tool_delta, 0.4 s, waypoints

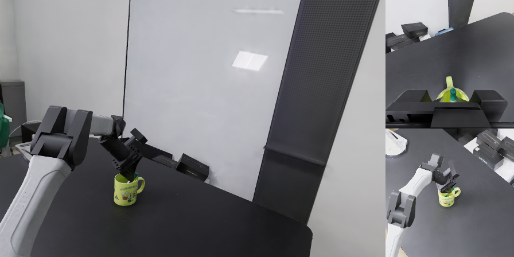R -182 467 819, 54 75 38, 55 2 -84, 32. Camera 559, 4 28 96, 99 -14 0

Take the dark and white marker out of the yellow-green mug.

R492506510500497498501
